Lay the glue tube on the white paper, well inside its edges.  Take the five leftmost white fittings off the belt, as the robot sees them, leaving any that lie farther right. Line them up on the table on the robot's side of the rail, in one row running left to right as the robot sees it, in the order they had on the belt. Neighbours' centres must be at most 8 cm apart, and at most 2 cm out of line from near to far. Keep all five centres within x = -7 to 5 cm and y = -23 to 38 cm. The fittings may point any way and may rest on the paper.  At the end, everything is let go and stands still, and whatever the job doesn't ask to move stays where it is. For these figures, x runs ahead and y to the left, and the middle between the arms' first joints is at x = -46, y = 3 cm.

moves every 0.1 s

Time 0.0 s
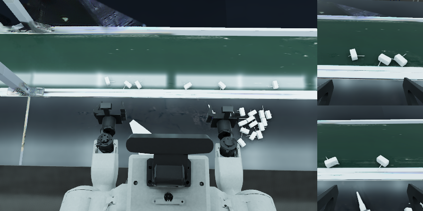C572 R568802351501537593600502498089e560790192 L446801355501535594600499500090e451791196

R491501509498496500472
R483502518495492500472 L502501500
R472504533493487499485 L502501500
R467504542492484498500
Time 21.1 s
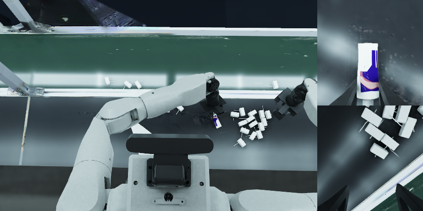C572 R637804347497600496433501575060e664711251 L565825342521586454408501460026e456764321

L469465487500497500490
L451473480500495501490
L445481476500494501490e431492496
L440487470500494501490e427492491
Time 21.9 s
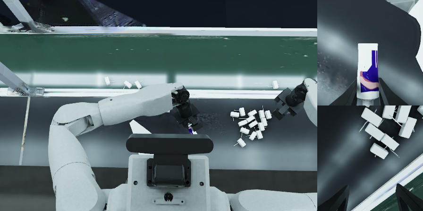C572 R637804347497600496433501575060e664711251 L532811324526586457413501450026e415760315

L427504456499492501490e422494455
L442504465499494501490e440494463
L443508466500494501490e442492459
L459507477500496501490e459494470
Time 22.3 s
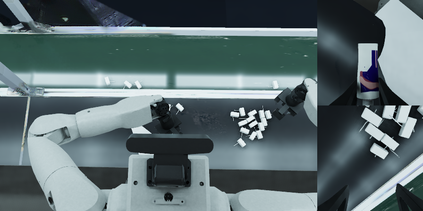C572 R637804347497600496433501575060e664711251 L513813313528586458417500445026e395759304

L459509477500496501490e461493468
L472507484500496500490
L470513480499496500490
L462521477500496501490
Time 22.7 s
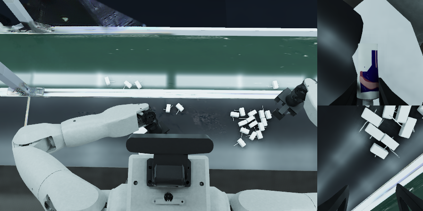C572 R637804347497600496433501575060e664711251 L502816307531587461420502440026e384756294

L466528480500496501490
L473532483498497502490
L489525493
L499517498
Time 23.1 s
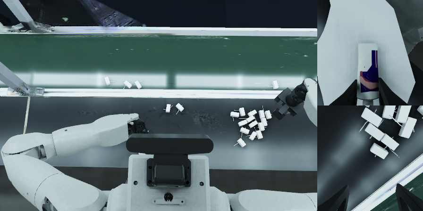C572 R637804347497600496433501575060e664711251 L492828300530586460422498437026e377755285

L501511500
L502508501
L501505501
L501502501
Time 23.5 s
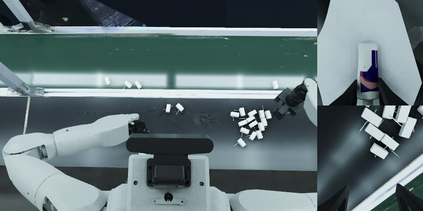C572 R637804347497600496433501575060e664711251 L492830301531587461422499437026e377756285

hold
hold
L501500501501500499528
L501499501500500499528
L500499499500500500524
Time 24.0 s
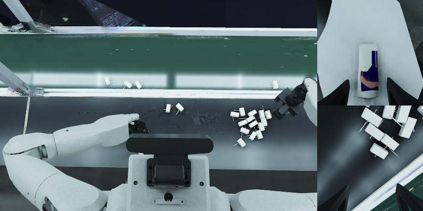C572 R637804347497600496433501575060e664711251 L493830302532587461422500437048e377756285

L499500499500500500505
hold
hold
L498489502500500500509
L498479506500500500509
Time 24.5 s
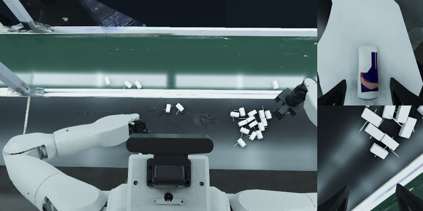C572 R637804347497600496433501575060e664711251 L493828301532586460422500438058e377755285

L495469524500492500505
L488465544501483500500
L481470560501474500500
L478480566500469500500
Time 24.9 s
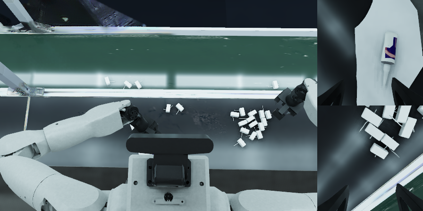C572 R637804347497600496433501575060e664711251 L492815315541585468436501423060e373751286

L477490567499467501500
L478495567499467500500e498503491
L479499565499468500500e502510491
L480504563498468499500
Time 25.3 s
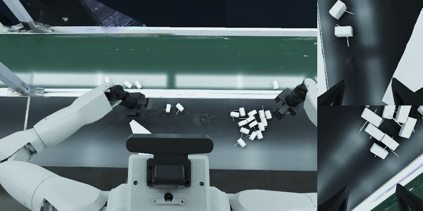C572 R637804347497600496433501575060e664711251 L483809346552585491480502402060e371750283

L481508562498468499500
L485508563499468499500
L486510561500469499500
L487511559500471498500
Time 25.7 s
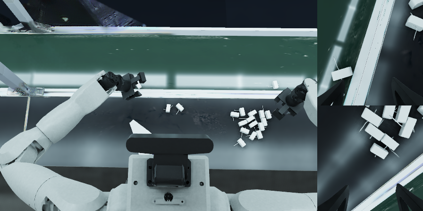C572 R637804347497600496433501575060e664711251 L475812377551584519532502405060e377757284

L491518543499479498500
L495521531498485499500
L499520514498492500500
L502516503
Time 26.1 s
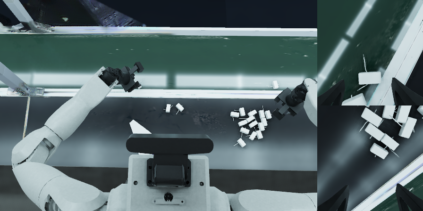C572 R637804347497600496433501575060e664711251 L473819388548584527549500413060e384764285

L501509499
L500503501
L499500502
L498499502
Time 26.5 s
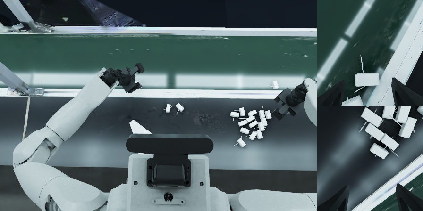C572 R637804347497600496433501575060e664711251 L473820387548584526549499413060e385765285

L498499502
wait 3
L501507503
L502515506
L502520504
L505520499
